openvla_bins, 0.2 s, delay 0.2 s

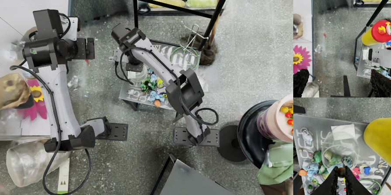R -45 -139 912, 0 19 98, 13 -97 19, 13. L -237 -175 723, 4 -27 96, 100 2 -3, 94. Camera 982, -3 -21 -98

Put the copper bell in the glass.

128 128 127 128 128 128 24 128 128 128 128 128 128 255
